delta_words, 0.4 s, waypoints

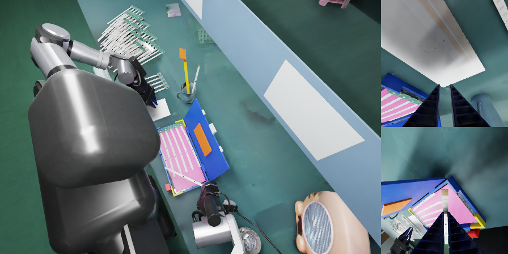R 57 843 107, 1 86 51, -34 49 -81, 9. L -197 907 554, 27 96 -7, 25 0 97, 19. Camera 969, 0 91 42, 100 0 0

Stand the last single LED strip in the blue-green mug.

R left 26 up 51 away 119 tipaway 8 ccw 20 tipright 17 close 9 L left 61 down 9 away 102 ccw 27 tipleft 1 open 1
